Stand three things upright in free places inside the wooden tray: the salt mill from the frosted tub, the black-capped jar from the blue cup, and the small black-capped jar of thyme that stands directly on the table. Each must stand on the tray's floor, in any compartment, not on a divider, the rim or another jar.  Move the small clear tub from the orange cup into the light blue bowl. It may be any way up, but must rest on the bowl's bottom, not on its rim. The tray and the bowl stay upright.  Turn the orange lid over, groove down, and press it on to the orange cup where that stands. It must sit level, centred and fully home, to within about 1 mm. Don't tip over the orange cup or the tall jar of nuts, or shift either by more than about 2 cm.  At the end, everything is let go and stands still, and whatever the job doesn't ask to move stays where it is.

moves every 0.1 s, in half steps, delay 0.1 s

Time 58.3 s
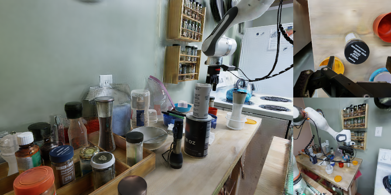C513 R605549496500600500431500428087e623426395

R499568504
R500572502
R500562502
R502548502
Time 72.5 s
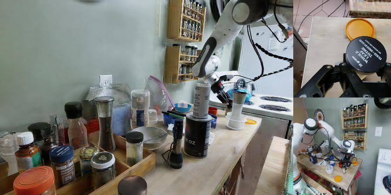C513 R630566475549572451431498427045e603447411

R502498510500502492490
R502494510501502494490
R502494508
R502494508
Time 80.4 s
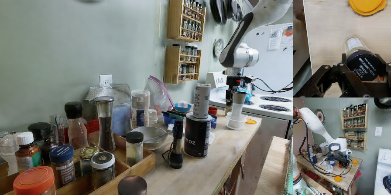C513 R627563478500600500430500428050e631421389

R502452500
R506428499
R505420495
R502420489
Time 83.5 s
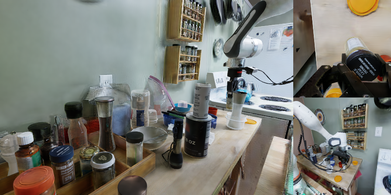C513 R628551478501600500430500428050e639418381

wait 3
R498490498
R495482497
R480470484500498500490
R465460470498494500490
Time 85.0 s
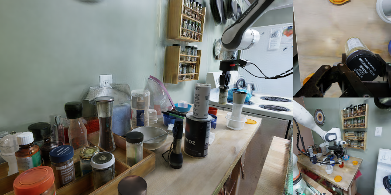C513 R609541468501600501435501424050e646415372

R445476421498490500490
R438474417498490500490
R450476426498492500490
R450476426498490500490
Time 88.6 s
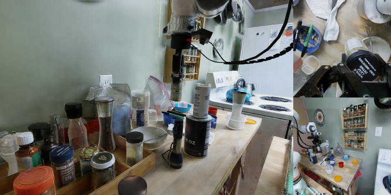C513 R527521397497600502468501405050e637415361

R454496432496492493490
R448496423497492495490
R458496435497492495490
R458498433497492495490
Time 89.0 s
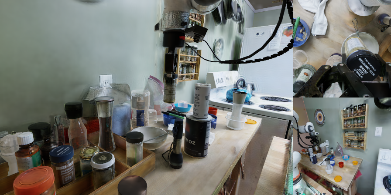C513 R518520386497600502473501404050e631416362

R455496431496492493490
R450496424496492493490
R459496437496494493490
R456498435497494495490
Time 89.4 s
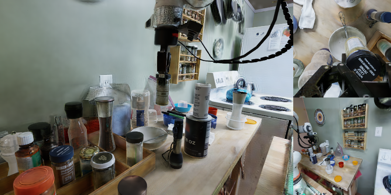C513 R511520376498600501477501403050e626417362

R454498434499492494490
R448496427499490494490
R459496439498492492490
R457496439500492492490
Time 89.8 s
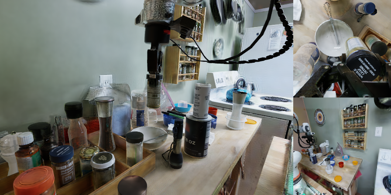C513 R503520366497600500480499402050e620418362

R455496440501492494490
R448496433503490493490
R458498445503492493490
R456498442503492493490
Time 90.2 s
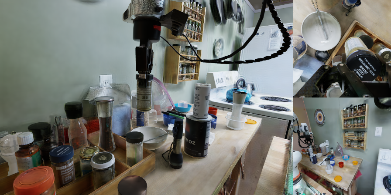C513 R496519357497600499484499401050e613421361

R453498440503492493490
R448496433503490493490
R456496446503492493490e444530505
R454498442503492493490e440534504
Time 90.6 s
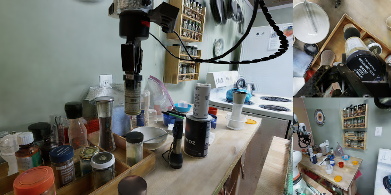C513 R488519347497600499488499401050e606424360

R451498441503492493490
R445496438503490493490
R453496450501492494490
R452498444501492494490
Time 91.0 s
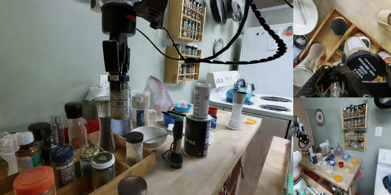C513 R481519338498600499492499400050e598429360

R449498441503492495490
R443498432503490495490
R456498444503492495490
R454512444503492493490
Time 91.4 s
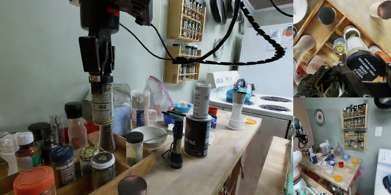C513 R474519330498600499496499400050e591434358

R448524447503494493490
R451528451503494495490
R454548456501494496490
R462566463501494496490
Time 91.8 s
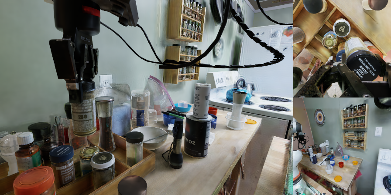C513 R466523321498600499500499400050e582443355

R472564473503496495490
R481570486
R486568493
R491564498
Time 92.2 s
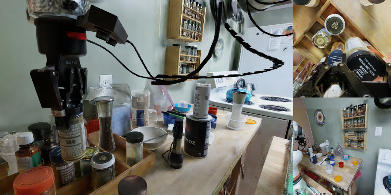C513 R463534318500600499501499400050e577450353

R494552499
R500542500
R504534501
R509528502
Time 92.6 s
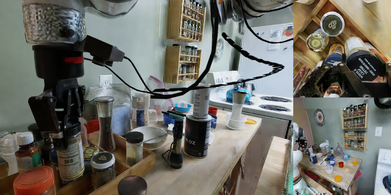C513 R462542317501600499501499400050e575454353

R511524504
R513522505
R514520507
R516520507e511486492
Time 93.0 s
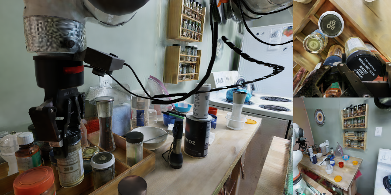C513 R462545317500600499501499400050e574454353

R516522507e509486492
R515516503
R518508498
R516502499
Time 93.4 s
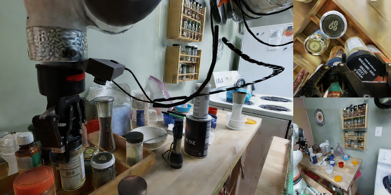C513 R462548318500600501501501400050e574455352

R516500499
R516500499
R516498499
R516498499
R513494502
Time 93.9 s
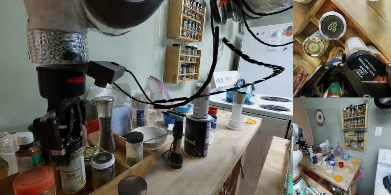C513 R463549318500600500501500400050e574454352

R511492502
R507492503
R504494501
hold
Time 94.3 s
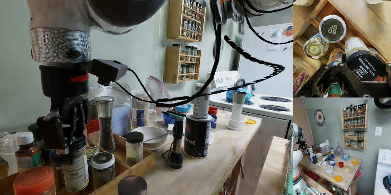C513 R464548318500600501501501400050e575453352

hold
R498504498
R498504498
R496502499
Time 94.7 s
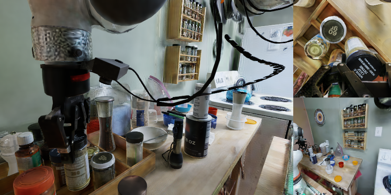C513 R464548318500600501501501400050e576452352

R496502499
R496502499
R496502499
R496502499
R496502499
R496502499
R496502499
R496502499
R496502499
R496502499
R496516499
R496532499
R496544501
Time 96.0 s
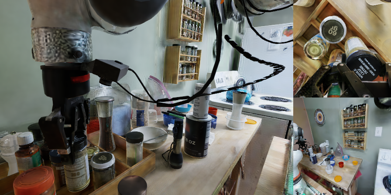C513 R464549318500600501502501400050e575453352

R498550500
R500546500
R500538502
R502524502
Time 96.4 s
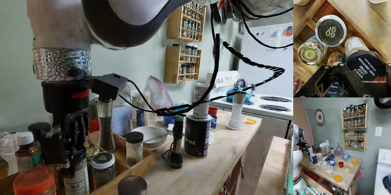C513 R464557318501600500501500400050e573456352

R502518502
R502514502
R503516504
R503518504
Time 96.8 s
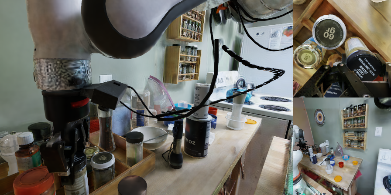C513 R464559318501600499501499400050e573457352

R503520504
R505516503
R505510503
R505506503
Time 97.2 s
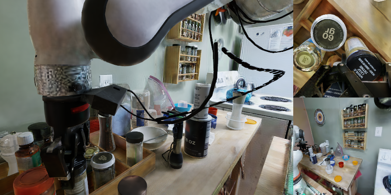C513 R463561318501600499501499400050e572458352

R505506503
R505506503
R505506503
R505506503
R505506503
R505506503
R505506503
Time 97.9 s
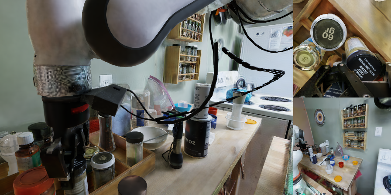C513 R463561317500600500502500400050e572458351

R505506503
R505506503500502500515
R505506503500502500515
R505506503500502500515
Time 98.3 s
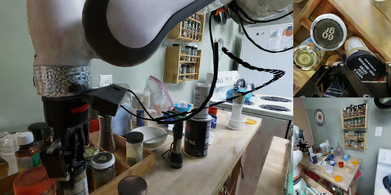C513 R463562318500600500502500400057e572458351

R505502503500502500508
R502496502
R500492502
R500492502
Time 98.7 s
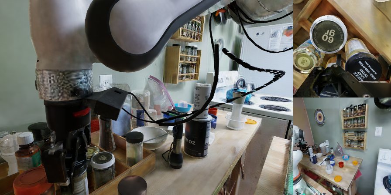C513 R464563318500600500502500400065e572458352

R500492502
R500492502
R502492502
R502494502
R504486501
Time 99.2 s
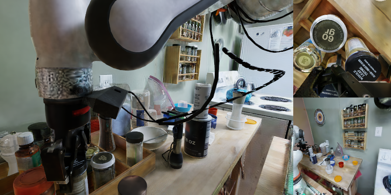C513 R463562318499600500501500400065e573458352

R504478501
R509458504
R514438507
R530424527501502496500
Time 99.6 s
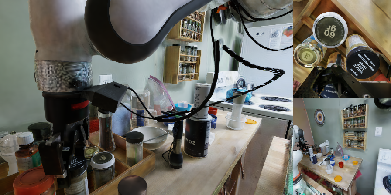C513 R462557318498600500501500400065e574455352

R545416540501504494500
R561430557499508494500
R572448565497510495500
R579466566496510493500
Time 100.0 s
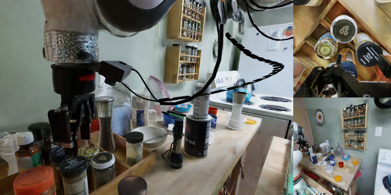C513 R465547325498600502498502400065e578448354

R580480563495510495500
R576488562493510497500
R574492561494510499500
R560492545494506499500e553450510
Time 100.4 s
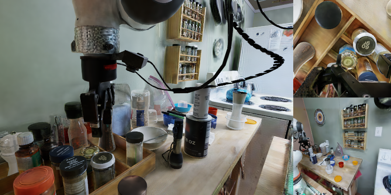C513 R476543339500600503491503400065e587438359

R561490547494506499523
R559488549494506501523
R561488557494506501520
R550488547494504501511
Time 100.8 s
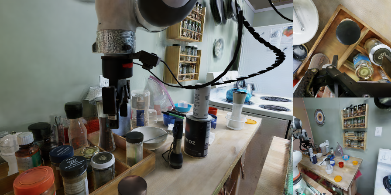C513 R484543348501600503485503401085e593432361

R551488551494504501500
R552488553495504503500
R555488560495504503500
R544488546495502503500
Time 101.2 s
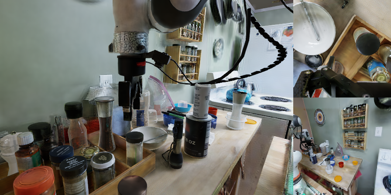C513 R492542358501600503480503402087e600428363

R546486548495504503500
R547484550493504504500
R550484557493506504500
R540486547495504503500
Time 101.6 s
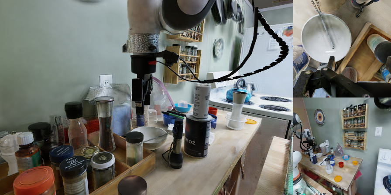C513 R500541368502600503475503403087e606424364

R541486551495504503500
R541486551495504503500
R544484558495504503500
R536486546495502505500
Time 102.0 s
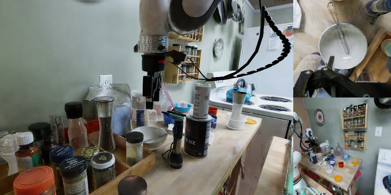C513 R507540378503600503471503405087e612421365

R536484548493502506500
R541484549493504506500
R546484556495504505500
R534484546495502505500
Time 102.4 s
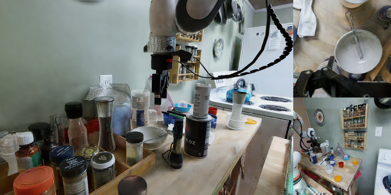C513 R515539388503600502466503406087e618419366

R539484543495504505500
R545482540495504505500
R554482546495504505500
R540484535495502505500
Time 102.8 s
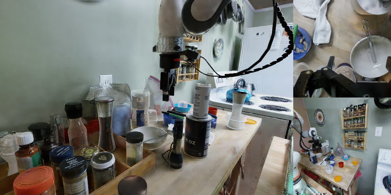C513 R523538396503600502462503408087e623417365

R547482531495502507500
R553482528495504507500
R563482530497506507500
R550482525497504507500
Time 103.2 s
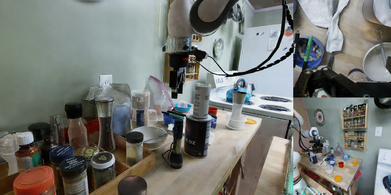C513 R532537401503600502458503409087e629416365

R554480524497502507500
R558480525497502507500
R567478529497504507500
R554480524497502507500
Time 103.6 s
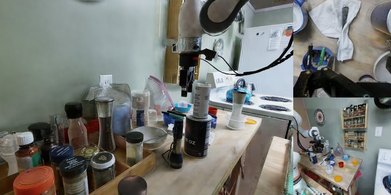C513 R544536406503600501453502412087e638415362

R558478525497502507500
R563478528499504506500
R572478532499504506500
R557478529
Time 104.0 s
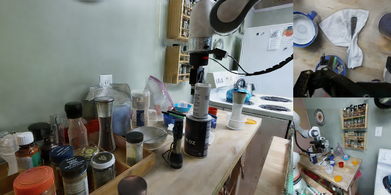C513 R555535410502600500448501415087e646415360

R561476530501502504500
R566474534501502504500
R577474537500504502500
R564474534
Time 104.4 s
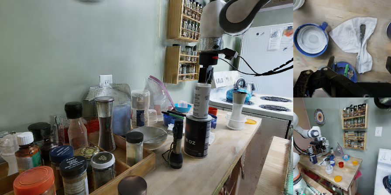C513 R565534414501600500444500417087e654415356

R568474533500502502500
R570472535500502502500
R581472539500504500500e543514452
R566474534e532512457
